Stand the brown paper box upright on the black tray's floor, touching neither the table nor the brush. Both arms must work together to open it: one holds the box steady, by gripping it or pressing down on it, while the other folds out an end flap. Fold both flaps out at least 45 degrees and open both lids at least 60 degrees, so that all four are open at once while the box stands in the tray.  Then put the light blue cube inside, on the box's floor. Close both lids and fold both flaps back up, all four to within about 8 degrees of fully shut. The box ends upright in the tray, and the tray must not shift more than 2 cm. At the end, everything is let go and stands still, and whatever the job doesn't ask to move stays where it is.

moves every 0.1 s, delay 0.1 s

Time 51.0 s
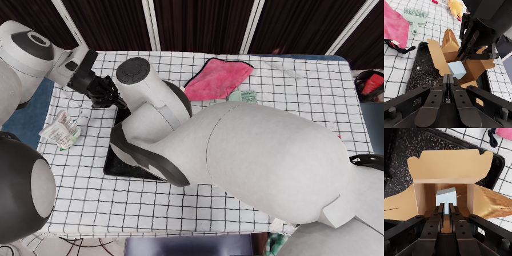C567 R473682325501600502597498525009e540560244 L448670340572565476494472404001e433568256

R522469464497498500500
R526479455497498500500
R529486450497498500500
R531490445497498500500
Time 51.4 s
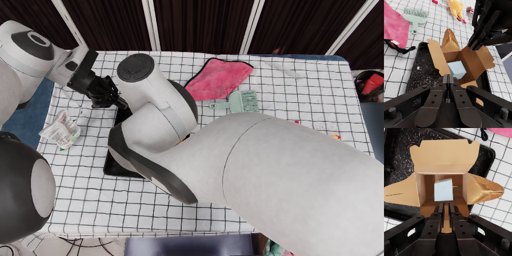C567 R477674319501600502597499525008e543555236 L448670340572565476494472404001e433568256

R533492444498498500500
R527493454
R524495461 L505507507
R521496466 L509514515500499500499
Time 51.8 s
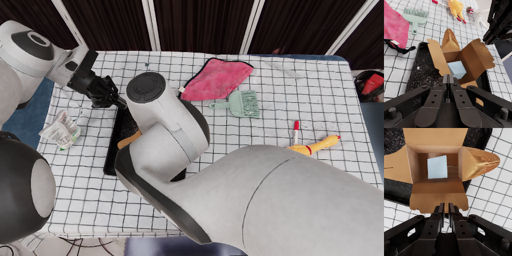C567 R483673308502600500597498525008e546551227 L448670340572565476494472404001e433568256

R518503470500498502500 L515522524
R516508474500498502500 L518528530500498500499
R512507480500498502500 L514523525
R509513485 L513523523
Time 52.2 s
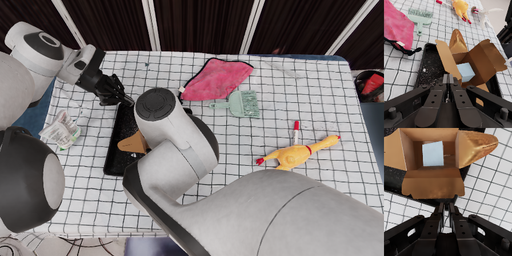C567 R487674301502600500597498525008e548549221 L451674344573565478495473404001e434571260

R506516490 L512520520
R505515492 L510515517
R503516494 L511513511
R502516496 L512512505498498501499
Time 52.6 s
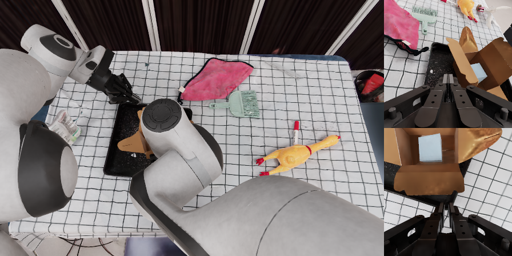C567 R488678298501600501597499525008e548549220 L455680349573565478494474404001e435576265

R502515497 L512511502498498501499
R502514498 L511509500498498501499
R502511499 L509507499498498502499
R502508500 L508506497498498502499
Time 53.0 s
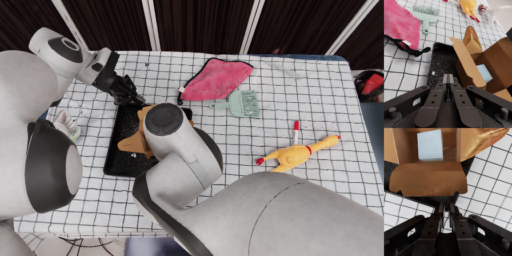C567 R488683297500600500597500525008e548550223 L459684351573564478494473404001e435578266

R502506502 L508505494498498502499
R502505504 L509504492498498502499
R502505505 L509504490498498502499
R501504505 L508503491498498502499
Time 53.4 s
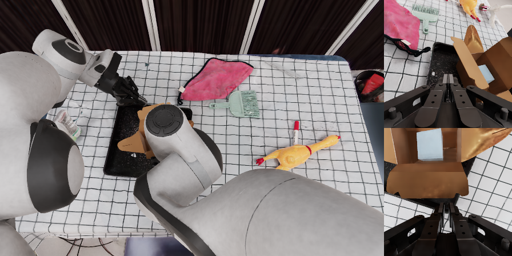C567 R488684298500600500597500526008e547550224 L460685350573564478494473404001e436578266

R501503504 L506501492
R500502503 L504499493
R501501502 L503498494
R501501502 L503497494
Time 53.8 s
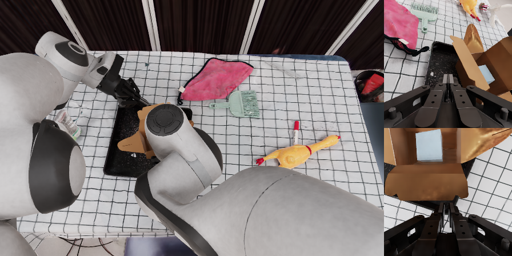C567 R488685298500600500597500526008e547551225 L461687349573564478495473404001e436578266

R501501502 L503497495
L502496496
L501497497
L499498498
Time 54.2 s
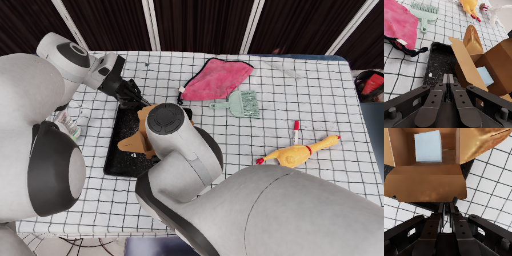C567 R489685299500600500597500526008e547551225 L462686348573565478496472404001e437577265

L498499499
L498501500
L499501501
L500502501
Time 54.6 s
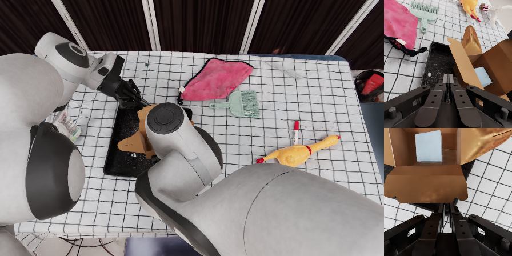C567 R488685299500600500596500526008e547551226 L462685348573565478497472404001e437576265

L501501501
L501501501
L501501501
L500501501
L500501502
L500501502
L500501502
L500501502
L500501502
L500501502
L500501502
L500501502
L500501502
R499498503 L500500498
R497496507 L501498494
R496492513 L503493488
R495489518 L505488481
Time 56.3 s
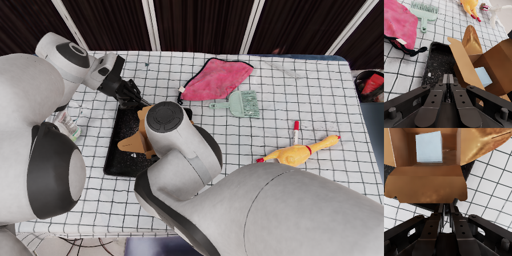C567 R488685299500600500596500527008e547551226 L462686348573565478497471404001e437576265

R493488525 L507484471
R492488530 L509480463
R490492534 L509481456
R490496537 L509483452
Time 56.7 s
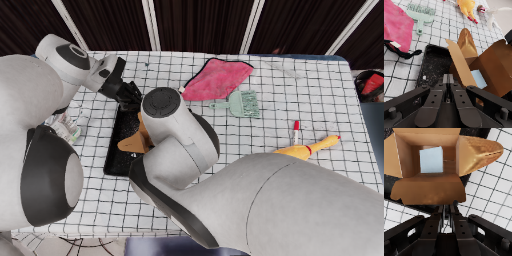C567 R487680305500600500597500526008e547551227 L463684345573565477496471404001e438574263

R490502538 L508489450
R490507538 L508493449
R491511533 L506498454
R492512528 L505500459503502500499
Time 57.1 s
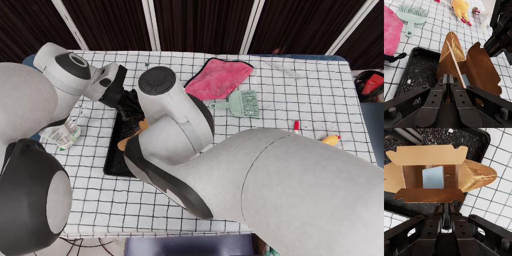C567 R484678315499600500597500526008e546554233 L467681334573564478498470405001e438567255

R494511522 L504500465503502500499
R495509517 L504499469503501500499
R497506512 L504497476503501500499
R498504508 L503496481503501500499
